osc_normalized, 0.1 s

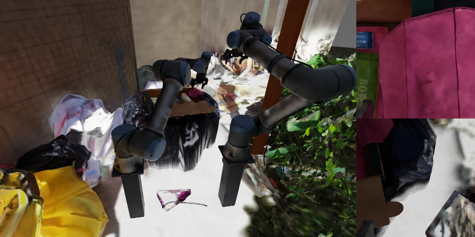R 370 -365 862, 49 1 -87, -1 -100 -2, 88. L 679 -217 569, 25 13 -96, 23 -97 -8, 87. Camera -803 140 1192, 85 -11 -52, -13 -99 0

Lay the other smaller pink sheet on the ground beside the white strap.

[0.000, 0.000, 0.000, 0.000, 0.000, 0.000, -1.00, 0.003, 0.001, -0.067, 0.000, 0.000, 0.000, -0.99]
